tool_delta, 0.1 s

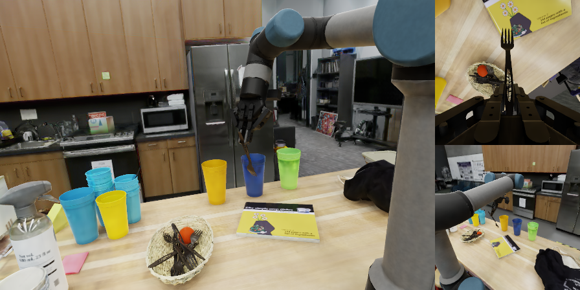R 64 151 658, -27 90 -33, 77 0 -64, 11. Camera 433, -2 25 97, 100 8 0

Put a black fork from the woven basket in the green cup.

R562491450505494508490
